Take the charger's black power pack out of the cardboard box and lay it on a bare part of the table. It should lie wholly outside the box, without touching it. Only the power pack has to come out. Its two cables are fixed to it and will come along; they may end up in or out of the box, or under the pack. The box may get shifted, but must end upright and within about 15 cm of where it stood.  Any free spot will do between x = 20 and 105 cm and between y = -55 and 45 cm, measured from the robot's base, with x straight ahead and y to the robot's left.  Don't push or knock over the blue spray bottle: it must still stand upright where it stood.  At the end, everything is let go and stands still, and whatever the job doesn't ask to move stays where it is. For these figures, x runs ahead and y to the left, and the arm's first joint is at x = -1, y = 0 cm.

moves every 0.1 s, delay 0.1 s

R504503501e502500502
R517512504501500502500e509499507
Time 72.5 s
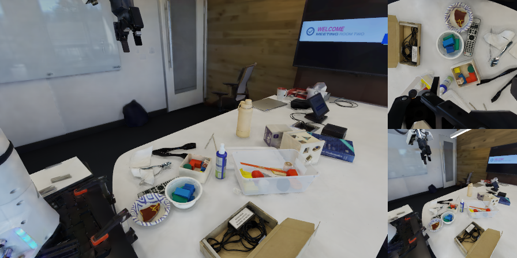C527 R448516421516596478432527568089e384450329

R537527507502500504500e519499515
R561545508504500506500e532500524
R584565506505500508500e546502531
R601583499506500509500e559505535
R576565498505499507500e546505527
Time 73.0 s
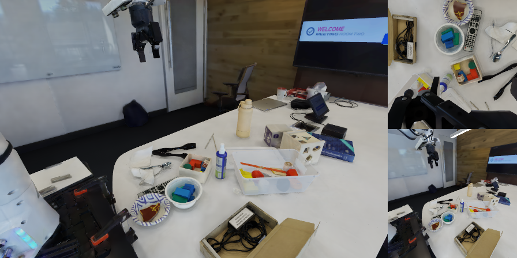C527 R465528423510598482431520570089e392450334

R581574490505500506500e553510527
R586584480507500505500e559515524
R600602463508501505500e571522520
R576581467506501504500e557519513
R575591455507502504500e564525509
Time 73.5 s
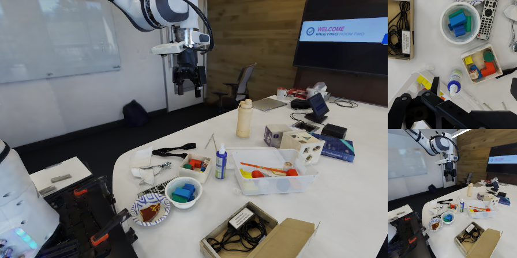C527 R499560414502599488432510572089e413454343

R570598446507502503500e566531503
R570609430508502501500e571538497
R551584444506501501500e553530496
R544586436505502500500e553534491
R535582435505502499500e548535488
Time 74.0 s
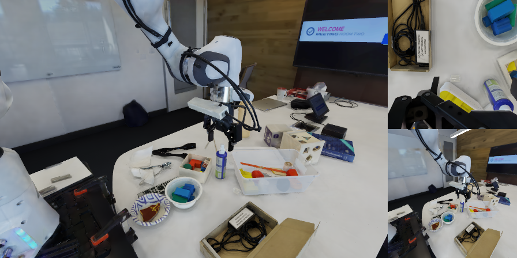C527 R523596389498600495435502576089e437465343

R530583429504502498500e547537484
R523580428504502498500e543537482
R514567439503502498500e535533483
R508545460e523523488
R505522483e511512495
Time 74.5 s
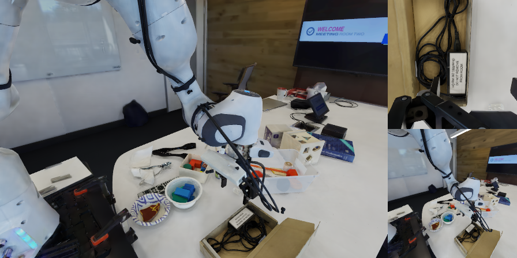C527 R532626363498600499438500579089e453478338

R504505497
R504497504
R505495504
R504495503
R504495502
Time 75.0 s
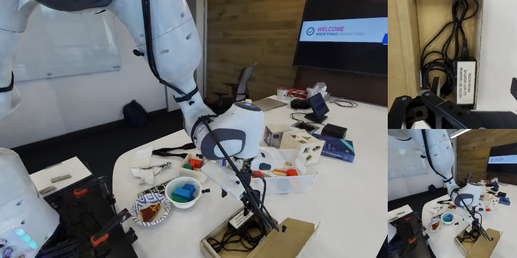C527 R532630360499600500438500579089e456481336

R503496501
R501497501
R500497500
R499498499
R499499499
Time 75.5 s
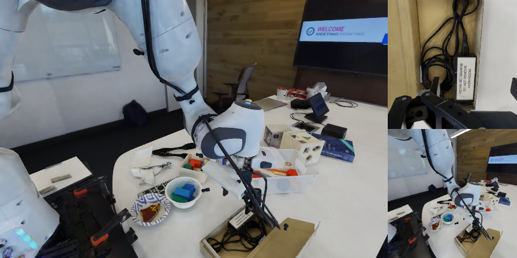C527 R533629361500600500438500578089e456480337

R498500498
R498500498
R498500499
R498500499
R498500500
R498500500
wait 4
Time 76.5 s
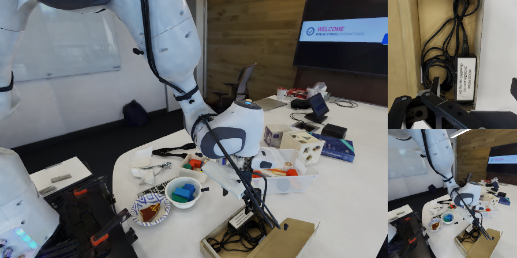C527 R533629360500600500438500578089e455480337

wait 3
R499507498500500500467
R497513496500499500467
R495526492500499500460
R494538489500499500460
R494546487500499500463
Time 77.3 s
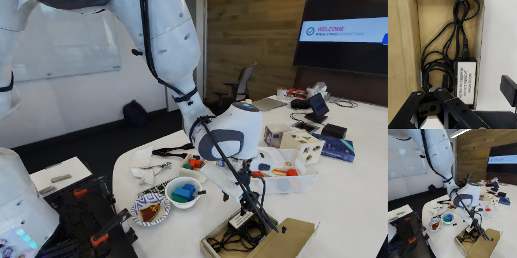C527 R531631359500600500438500578064e456481337

R495550487500499500472
R497545489500498499481
R499538492501498499491
R502531496
R505526499
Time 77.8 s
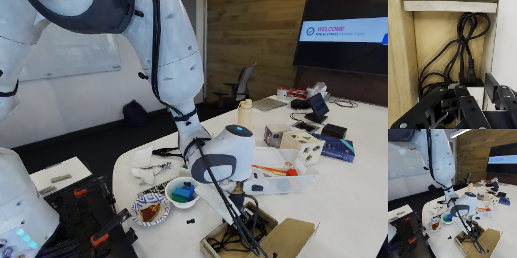C527 R527645354499600500437500578031e461488337

R506523501
R507522503
R506523505
R505523506
R506524506
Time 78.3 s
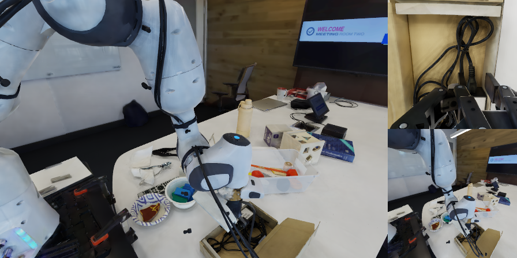C527 R526650354499600500437499578031e463492337

R507524506
R507521506
R507521507
R508520509
R509518509
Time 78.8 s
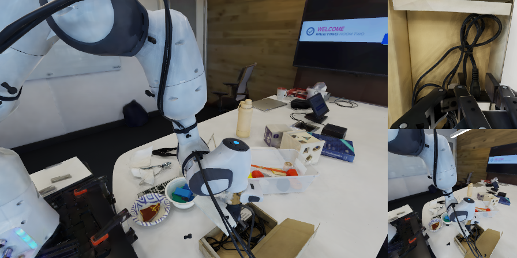C527 R526654355500600501437499578031e464495337

R511516510
R512514510
R511512509
R509511507
R507511505
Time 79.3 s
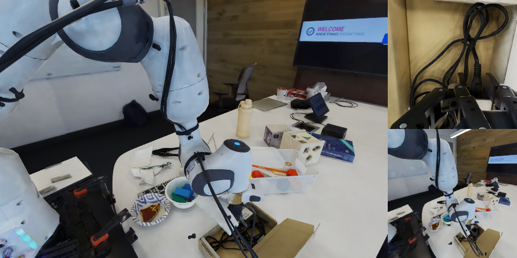C527 R528655356500600501436500577031e465497338

R505510504
R505510504
R504509503
R503507503
R501504502
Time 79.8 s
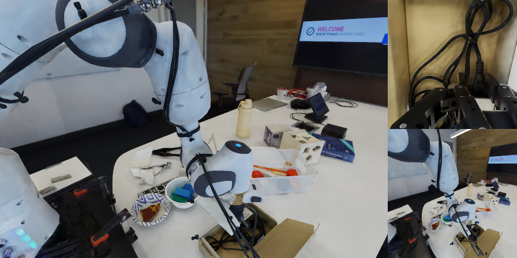C527 R530657357500600501436500577031e466499339

R501501502
hold
hold
hold
hold
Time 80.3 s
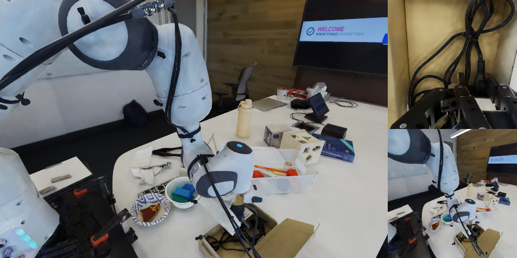C527 R530658357500600500436500577031e467500339

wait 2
R499501501500500500469
R499501500500500500469
R499501500500500500471
R499501498500501500481
R499500497500501500484
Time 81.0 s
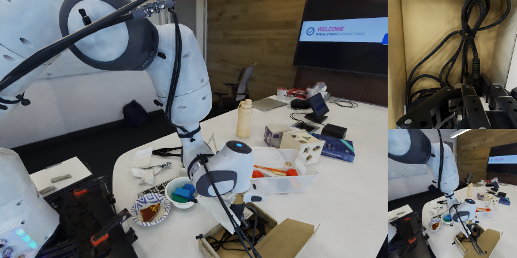C527 R530658358500600500436500577017e467500339

R499500497500501500484
R499500497500500500484
R499500497
R499500497
R499500497
R499500497
R499495496
R499489496
R498478494
R497467493
R495452493
R493438495
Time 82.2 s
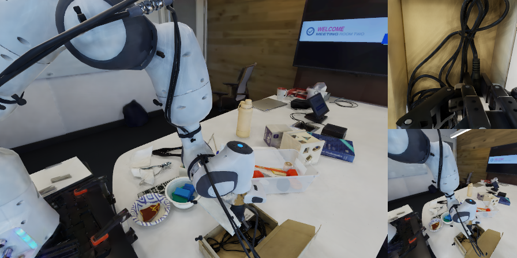C527 R530657357500600501437500578017e466498338

R486430502
R480427509
R471439521
R466452529
R466466530499500501490
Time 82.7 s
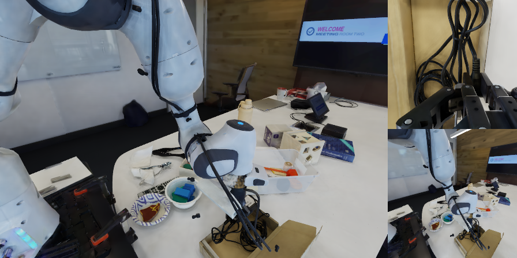C527 R528640358500600501437500578017e459486336

R469476529
R474481525
R480484520
R484484516
R488484513
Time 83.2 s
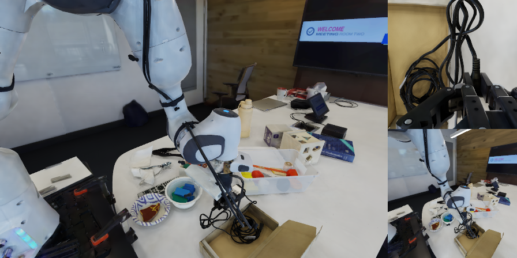C527 R519637367498600500437499578017e455481341

R491484511
R492483511
R492483511
R492483511
R493484510
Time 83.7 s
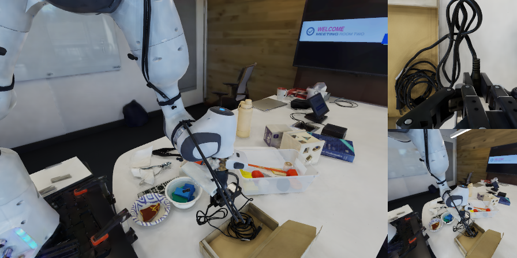C527 R517637371498600500437498578017e454480342

R495484508
R496484506
R498484504
R498483503
R498483503
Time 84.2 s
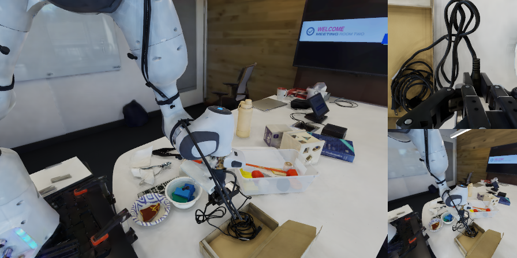C527 R515637372497600500437498578017e454480343

R498483503
R498485503
R498489502
R498494501
hold
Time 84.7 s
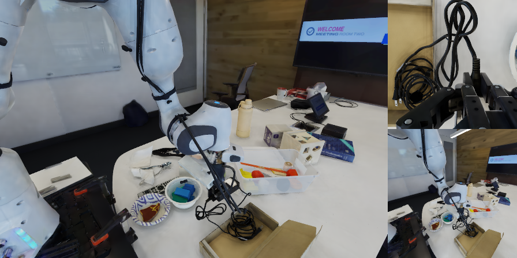C527 R515633373500600500437500578017e451477344

R500502500
R501504500
R502503501
R502503502
R502503502
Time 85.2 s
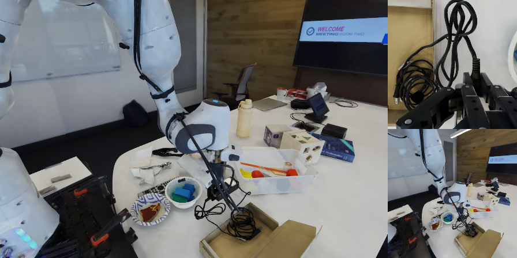C527 R515632373500600499437500578017e450476344

R502503502
R502503502
R502503502
R502503502
R503502502
R503501502
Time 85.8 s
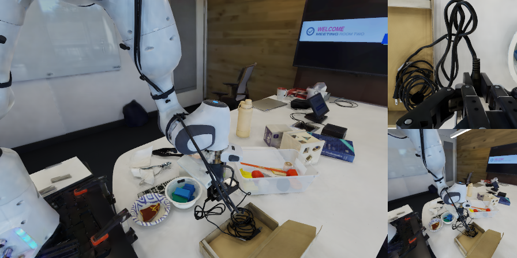C527 R514633373500600500438500578017e451477344

R502501501
hold
hold
hold
hold
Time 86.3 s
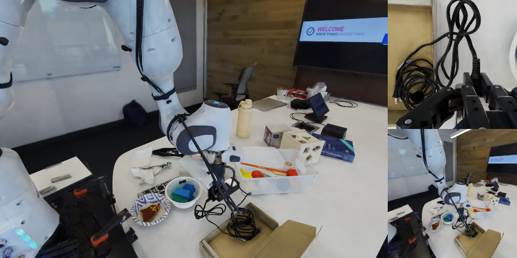C527 R515633373500600500437500578017e451477344

hold
R499506500
R499513500
R500528500
R501540500
R502536500
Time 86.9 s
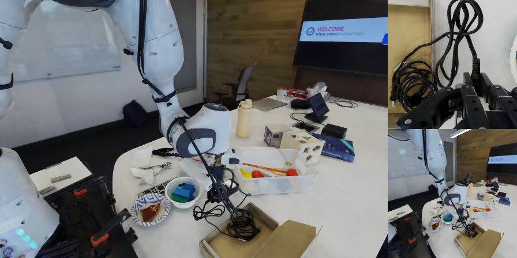C527 R514637373499600500437499578017e453479345

R503537499
R505533498
R505530497
R505525497
R504522497
